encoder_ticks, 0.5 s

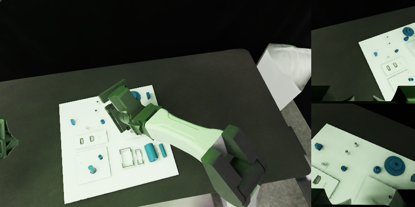R joints 37 111 79 -15 6 5, 399 32 81, 61 33 -72, 49 -87 1, 37. L joints 28 84 81 -55 32 38, 326 349 207, 64 -25 -73, -34 -94 3, 35. Camera 14 -4 827, 50 -9 -86, -19 -98 0
2471,3307,2952,1872,2117,2106,37,2367,3006,2965,1426,2407,2483,35

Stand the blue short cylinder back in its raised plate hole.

2559,3269,2957,1840,2093,2083,37,2367,3006,2965,1426,2407,2483,34
